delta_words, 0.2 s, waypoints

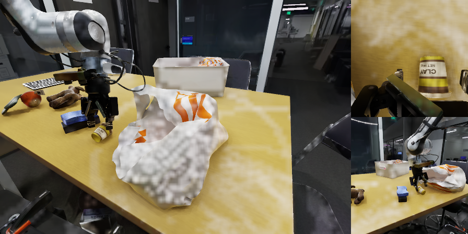R -251 290 492, 0 94 -34, -89 15 42, 76. Camera 333, -1 46 89, 100 1 0

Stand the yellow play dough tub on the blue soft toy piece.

R left 2 down 21 away 1 tipleft 1 open 1
